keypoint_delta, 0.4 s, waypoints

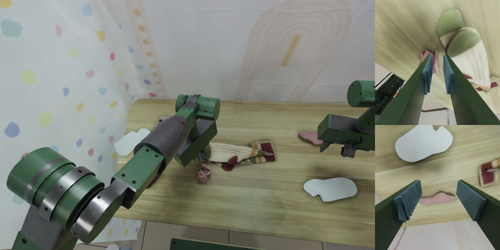R 368 692 231, -1 100 -4, -96 0 28, 56. L -42 739 235, 9 98 -16, 69 6 72, 17. Camera 817, -10 89 44, 99 12 0

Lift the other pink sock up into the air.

R500500500495500501504500499 L503513497494500496501500503
